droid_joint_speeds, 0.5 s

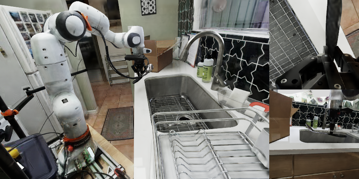R joints -10 3 14 -115 -1 115 -11, 548 38 352, -7 0 -100, -26 96 2, 16. Camera -119 -630 707, 60 67 -44, 70 -70 -12

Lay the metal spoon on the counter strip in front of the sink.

[0.02, 0.03, 0.02, -0.14, -0.04, 0.19, -0.58, 1.00]
